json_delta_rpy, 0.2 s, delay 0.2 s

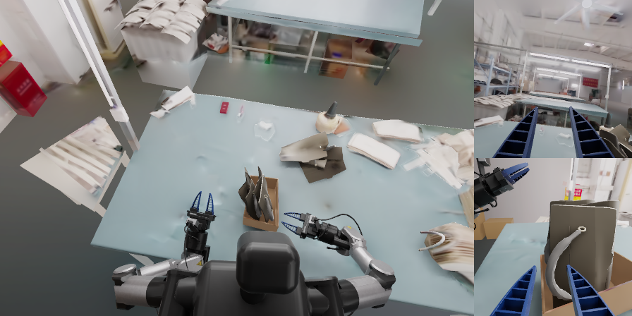R 368 -178 201, 33 94 -3, 94 -33 5, 39. L 393 194 370, 88 -15 46, -24 -96 16, 40. Camera -89 46 1387, 56 2 -83, 4 -100 1

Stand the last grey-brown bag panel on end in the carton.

{"done": true}
